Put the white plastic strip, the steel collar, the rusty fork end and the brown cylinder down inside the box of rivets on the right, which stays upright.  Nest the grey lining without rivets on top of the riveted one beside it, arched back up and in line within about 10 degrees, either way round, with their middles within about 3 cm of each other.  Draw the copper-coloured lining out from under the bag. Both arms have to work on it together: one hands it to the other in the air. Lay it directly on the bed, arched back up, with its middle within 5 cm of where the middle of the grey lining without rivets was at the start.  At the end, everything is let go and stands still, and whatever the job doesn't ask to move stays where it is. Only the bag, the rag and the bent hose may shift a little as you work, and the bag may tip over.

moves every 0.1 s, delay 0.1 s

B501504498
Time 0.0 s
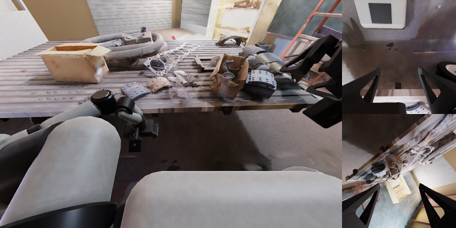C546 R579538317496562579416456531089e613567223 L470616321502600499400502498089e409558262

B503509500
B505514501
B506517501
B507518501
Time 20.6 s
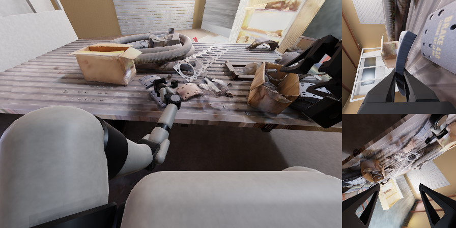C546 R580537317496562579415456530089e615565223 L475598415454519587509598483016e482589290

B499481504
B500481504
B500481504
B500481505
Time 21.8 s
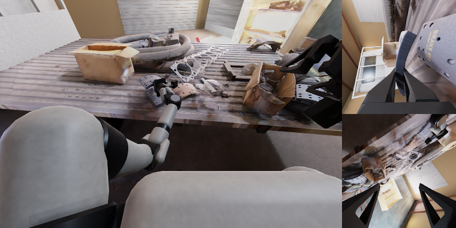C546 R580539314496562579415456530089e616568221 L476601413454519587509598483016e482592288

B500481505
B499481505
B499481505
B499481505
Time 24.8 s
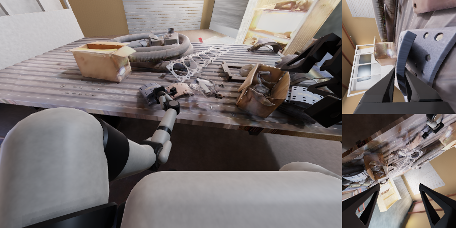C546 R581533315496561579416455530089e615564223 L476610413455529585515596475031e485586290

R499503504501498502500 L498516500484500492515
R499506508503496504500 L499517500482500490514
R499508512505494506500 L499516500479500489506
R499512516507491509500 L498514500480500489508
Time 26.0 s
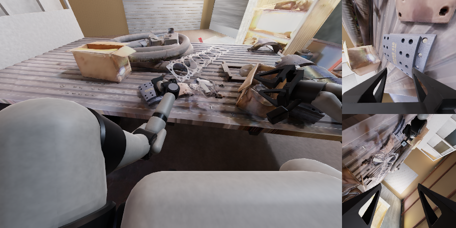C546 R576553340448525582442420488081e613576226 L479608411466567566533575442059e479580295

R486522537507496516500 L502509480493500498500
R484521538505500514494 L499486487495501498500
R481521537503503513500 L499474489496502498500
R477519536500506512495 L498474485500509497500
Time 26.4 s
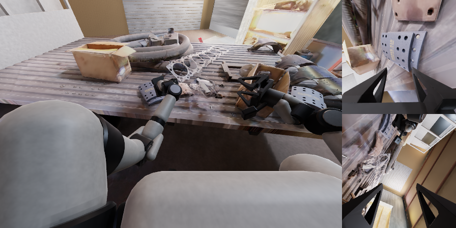C546 R569564355444508582462409483074e616575234 L480598407467568566532574441059e473584291

R476518535498508511500e511484533 L498482479503516495500
R475514534497511509495e504491535 L495501471503521495500
R472511533496512508500 L494518467502523496500
R472507532493514507495 L492518467505524496500
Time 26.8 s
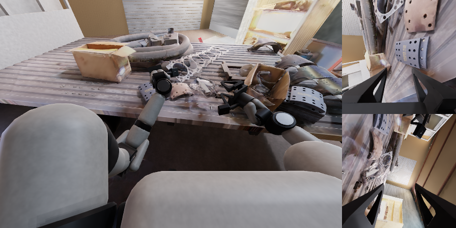C546 R559575368455507589475403495068e615575246 L481583400491557581520581445059e460589282

R474504531492516507500 L496514468506525495500
R478505529491517506496 L498513468506525495500
R476506526490517506500 L499514468506525495500
R477505523489517505500 L499513468506525495500
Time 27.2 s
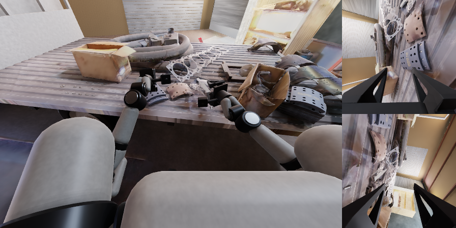C546 R548581379475519595484402516063e604584258 L480577389525541587506589456059e447594267

R477503521489516504500 L499512469506525495500
R477502520489516504493 L499510469506525495500
R476504520489516504493 L497509470506525495500
R475503519489516504493 L495509471506524495500
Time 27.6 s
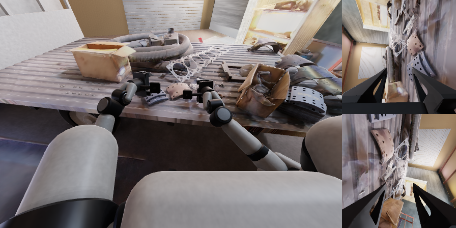C546 R539586386496536593496407536056e588589270 L481572378558525578497596471059e439592259

R475503519489516503500 L495505471507524494500
R476501517490514503494 L494502472507524494500
R477501515490513504500 L493498474508524495500
R481500513492511503500 L493496477508521496500
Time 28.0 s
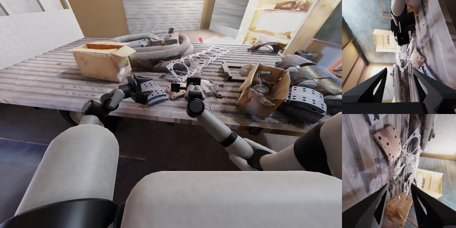C546 R531590393513552584509415551049e571588283 L480569366583510555496599488059e432587260

R482500511493509502500 L493497479507519495500
R486500508495507501500 L494500484504514496500
R489499506497505501500 L493502489502509497500
R492499504498504501500 L495501491501507497500
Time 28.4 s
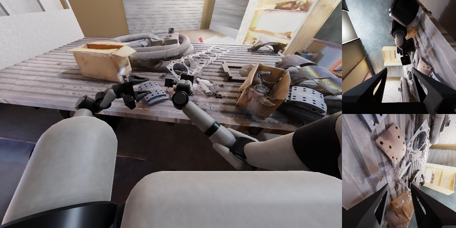C546 R525591396520560578517420557049e560583290 L480565359594502535498600500059e429580267

R495499503498504501500 L495503492500507497500
R498498502 L494506495499504498500
R499497501 L494506498
R501498501 L495508499497499498500
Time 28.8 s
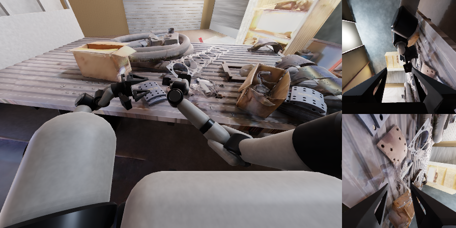C546 R523591397521561576519421559049e557582292 L480564357596500529499600503059e429578269

L495509499497499498500
L495509499497499498500
L495509499497499498500
L497508499497499499500
L498506499
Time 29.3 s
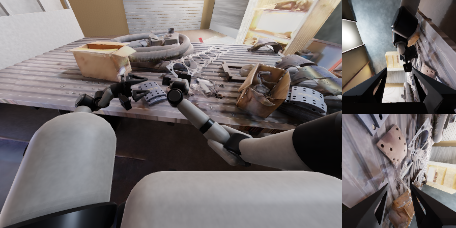C546 R523591397522561576519421558049e557582292 L479566357595499530501600501059e429579268

L499502499
hold
hold
hold
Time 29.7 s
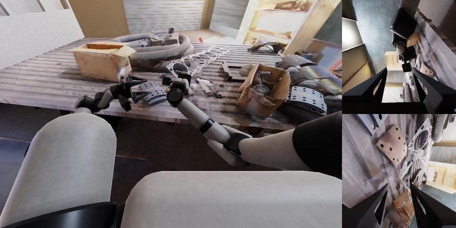C546 R524591397522561576519421558049e557582292 L478566357595499530501600500059e429579268

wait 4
B506500499
B511501499
B516502499
B519503498
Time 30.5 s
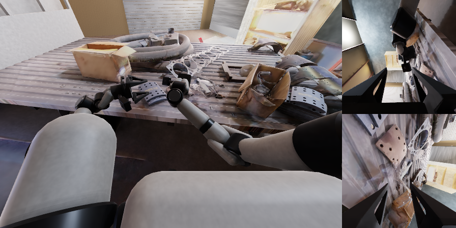C546 R524591398522561576519421558049e557582293 L479566358595499530501600500059e429579269

B519504498
B519504498
B519505498
B519505499
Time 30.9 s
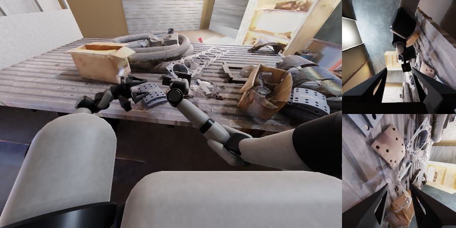C545 R521593402522561576519421558049e554584297 L476569362595499530501600500059e426581273

B519505499
B519504498
B519504498
B519504498
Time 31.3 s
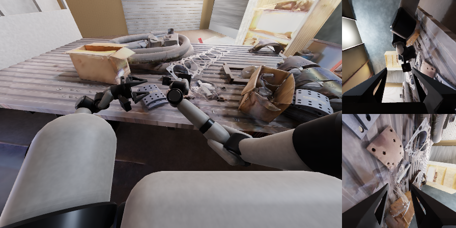C546 R521596398521561576518421558049e555587293 L476571358595499531501600500059e427584268

B519504498
B519504499
B519504499
B519505498
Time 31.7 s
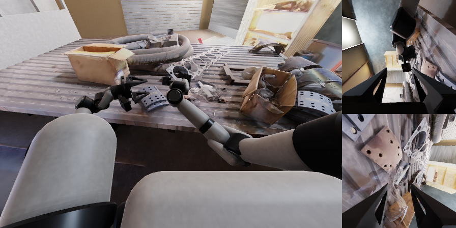C546 R522594400521561576518421558049e556585295 L477569360595499531501600500059e428582270

B519505498
B514504499
B510502499
B505501499
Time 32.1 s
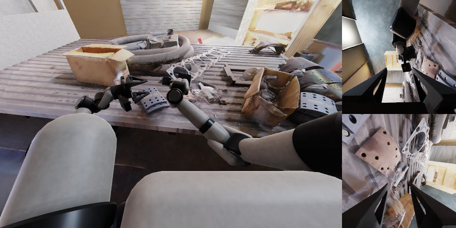C546 R520596399521561576518421558049e555587294 L476571359595499531501600500059e427584269

hold
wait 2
R500505500 L500500501
R500509500
R500521500501500499500
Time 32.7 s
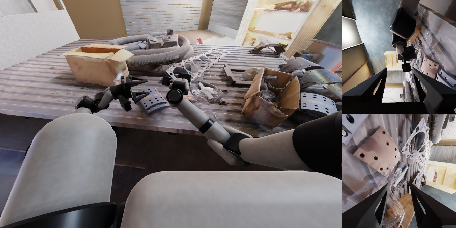C546 R521596399522560577518420557049e555588293 L476571358595499531501600500059e427584269

R500533499501499499500
R501544498500499500500
R502544499500500500500
R500537499501500500500 Le496494500
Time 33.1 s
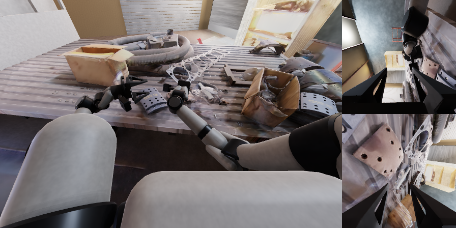C546 R522609399523557579517418555049e553591290 L476571358595499531501600500059e427584269

R497528498 Le495494500
R498519499 L499498501
R499513499 L500497501
R498507500
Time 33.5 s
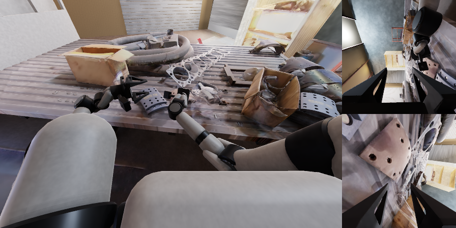C546 R522617399523556579517417554049e551594288 L476571359595500531500600500059e426583269

R498504500
R498503500
R499503499
R499503499
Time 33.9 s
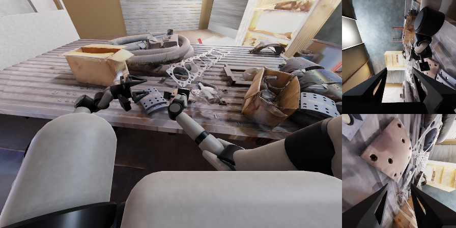C546 R522617399523556579517417554049e550594287 L476571359595499531501600500059e426583269

R499503499
hold
hold
hold
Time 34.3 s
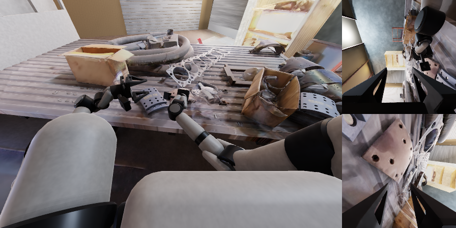C546 R521618399522557579517418555049e550594287 L476571359595499531501600500059e426583269

hold
R500502501501500499500
R500505502
R500509502502500499500
R500510502
R499510503502500500500
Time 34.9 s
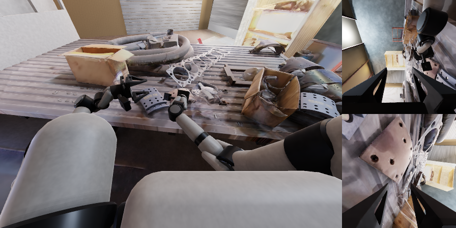C546 R522620400523554581515416552049e549595287 L476571359595499531501600500059e426583269

R500509503502500500500
R499509502502500500500
R499509502502500499500
R499509503502500499500
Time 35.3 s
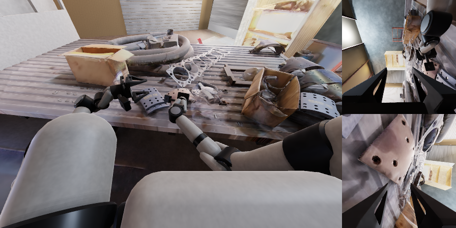C546 R522624401524551583515414549049e547595286 L476571359595499531501600500059e426583269

R499508504
R500506506501499500500
R500503508
R501501509
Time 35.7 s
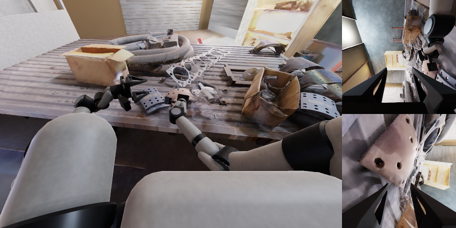C546 R523628403524550583514413548049e545595287 L476571359595499531501600500059e426583269

R501499510
R501496511
R500495511
R500498510
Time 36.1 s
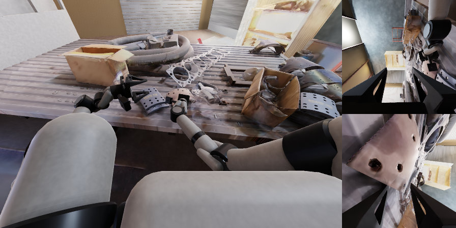C546 R524629407524550583514414548049e544592289 L476571359595499531501600500059e426583269

R501498511
R500497510
R500497509
R499497505501500500460
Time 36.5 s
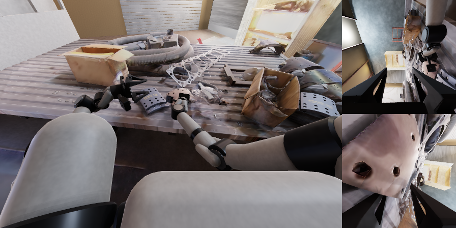C546 R525629410524550583514414548049e543590291 L476571359595499531501600500059e426583269

R499496503501500500460
R498495502501500500464
R499501500499500501473
R500506498498501500477
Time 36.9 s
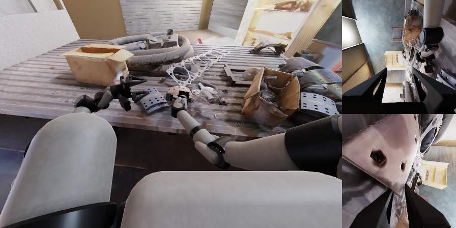C546 R524626412524547585513412545024e542589293 L476571359595499531501600500059e426583269

R501507497498501500477
R501506497498500500477
R500506498
R500505498
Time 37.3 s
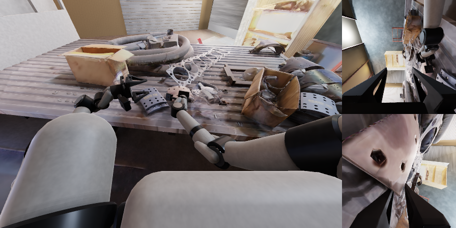C546 R524626412524547585514412545024e542589293 L476571359595499531501600500059e426583269

R500505498
R500505498
R500505498
R500505498
R500505498
R500505498
R498499496
R497494493
R495482489
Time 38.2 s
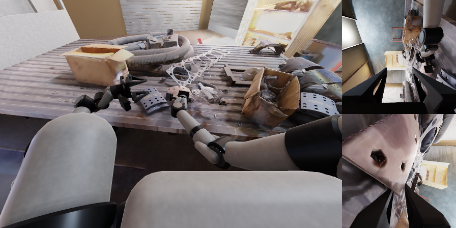C546 R524625411523548584514412546023e543590292 L476571359595499531501600500059e426583269

R493471487
R493454489
R494440492503501499490
R495425497505501499480
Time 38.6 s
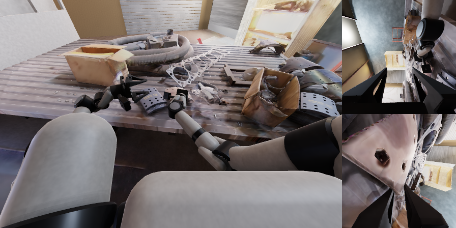C546 R520616403523554581515416552017e548591290 L476571359595499531501600500059e426583269

R496415500506500499484
R496411500507500499487
R496407501509499499489
R495407501514494500489
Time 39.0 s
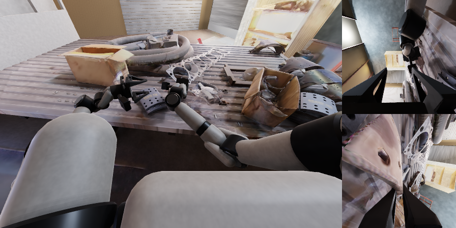C546 R519597400523560577516420557012e555588293 L476571359595499531501600500059e426583269

R494414498517488501489
R495437492516481502490
R498455488515478503490
R502464487517476504490e538519473
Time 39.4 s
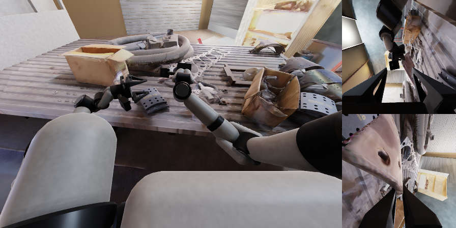C546 R515579396498551586507414551012e566588291 L476571359595499531501600500059e426583269

R505468487518476505490e536518471
R502471485518475506490
R500473484518475506490
R501472485518475506490
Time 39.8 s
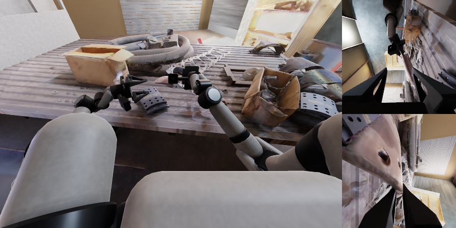C546 R516578390463539585497409541012e580594280 L476571359595499531501600500059e426583269

R501472485518475507490
R498471483518475508490
R497473483517475508490
R499476483516475507490
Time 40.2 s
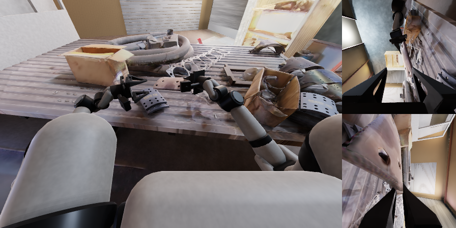C546 R517577383432523570494404526012e590592275 L476571359595499531501600500059e426583269

R500475484516475507490
R499469486516476508490
R498467488515478508490
R497468491512484508490
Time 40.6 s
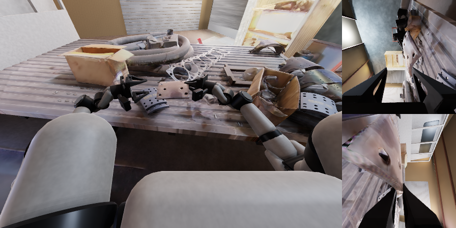C546 R518579377412512545493401513012e594587278 L476571359595499531501600500059e426583269

R496468493510488507490
R494468493510490507490
R494470494509491507490e491494514
R494472497508494506490
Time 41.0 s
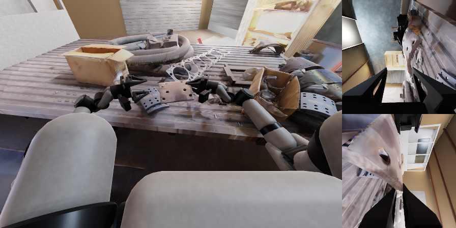C546 R518577374406507534495400508012e594584282 L476571359595499531501600500059e426583269

R495473500507498505490
R496473501506499504490
R496472500506499505490
R496473500506499505490
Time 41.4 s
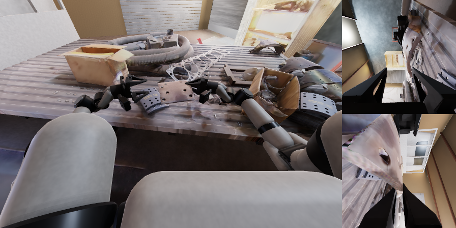C546 R518576375406506532496400506012e592584283 L476571359595499531501600500059e426583269

R496478499505499504490
R498488500503499502490
R500495500
hold
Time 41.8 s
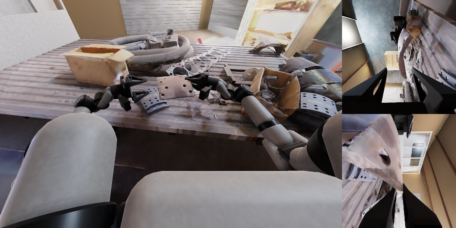C546 R517571374405501532499400502012e592583284 L476571359595499531501600500059e426583269

hold
hold
L504500503
L508500505
L516499510
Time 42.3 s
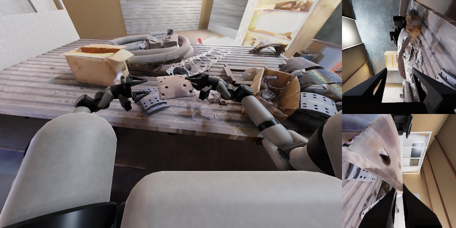C546 R517571374405501531500400502012e592583284 L477571360595499531501600500059e427583270

L522500514
L525499517
L525500518
L523500516
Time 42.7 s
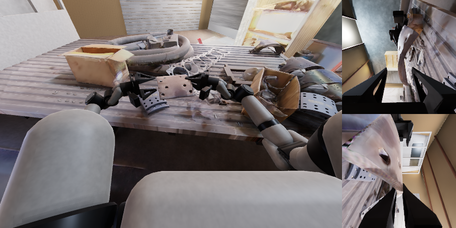C546 R517571374405501531500400502012e592583284 L486571366595499531501600500059e431584275

L522500514
L515500510e507498510
L510501507e503496506
L503499504
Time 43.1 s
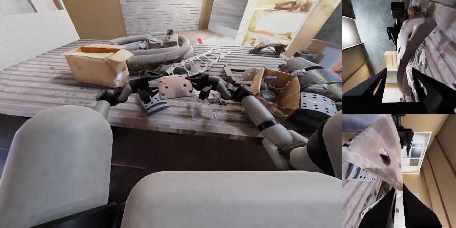C546 R517571374405501531500400502012e592583284 L493571370595499531501600500059e435585279

L499500502
L499500500500500500460
L499501500500500500460
L499501500500500500460
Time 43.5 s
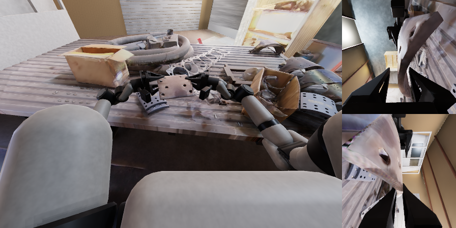C546 R517571374405501531500400502012e592583284 L493571370595499531501600500024e435584279

L499501501500500500476
L500500500500500500489
L500500500500500501489
L500500500500500501489
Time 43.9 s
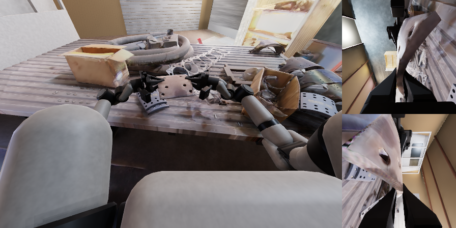C546 R517571375405501532500400502012e592583285 L493571370595499531501600500012e435584279

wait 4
R500501500500500499535
R500501500500500499535
R500501500500500499528
R500503499499501499508 L501497500
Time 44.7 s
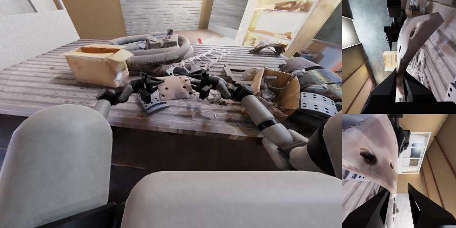C546 R517570375405500531500400501045e592583285 L493573370595502531498600499012e435584279

R500504500 L501496500
R499504499 L501497500
R499504500 L501497500
R500503500 L501497500
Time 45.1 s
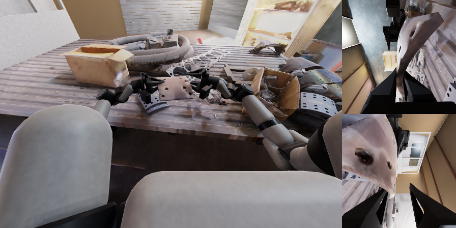C546 R517569374405500532500400501045e593583284 L493573370595502531499600499012e435584279

R500503500 L501497500
R504502499 L500497500
R509501497 L500498500
R520501493 L493501501500496499490
R530502491 L484504503499493500490
R531503491 L473510504498488501490
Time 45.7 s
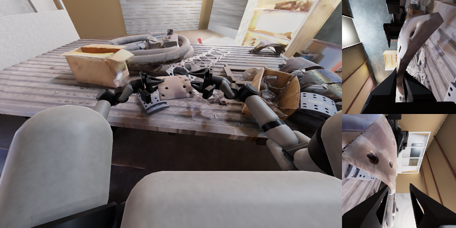C546 R523569372405501532500400501046e596582282 L491573371594501535500600499012e434586276

R526504491 L467513504497485502490
R517502493 L456517505497480502490
R512502495 L448522506496476502490
R506501497 L442525507495474502490
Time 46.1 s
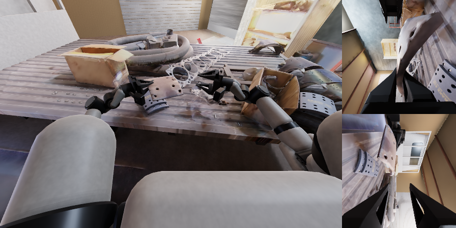C546 R531569370405502532499400501046e600581279 L473578374579504561498600495012e433592266

R503501498 L443525506495474502490
L444522506496474503490
L444521506496474502490
L445521506496474502490
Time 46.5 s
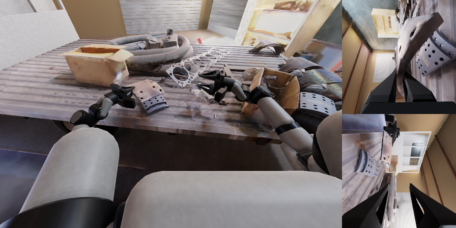C546 R531570370405502532499400501046e600581279 L448587377551511586498599488012e436598255

L445520507496474502490
L444519507496474502490
L444517508497474503490
L446518507497475503490
